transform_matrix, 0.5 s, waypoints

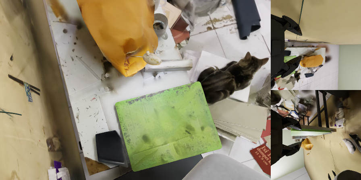R 84 -227 48, 89 46 -8, 11 -4 99, 57. L 485 228 660, 57 -9 -82, -16 -99 0, 92. Camera 212 38 1029, 23 -11 -97, -45 -89 0
right matrix: -0.453 0.106 0.885 0.084 0.888 -0.037 0.459 -0.227 0.081 0.994 -0.077 0.048; gripper: 0.057
left matrix: 0.807 -0.156 0.570 0.485 -0.126 -0.988 -0.092 0.228 0.577 0.002 -0.817 0.660; gripper: 0.092

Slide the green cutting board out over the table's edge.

right matrix: -0.472 -0.062 0.880 0.094 0.882 -0.033 0.470 -0.224 0.000 0.998 0.070 0.010; gripper: 0.058
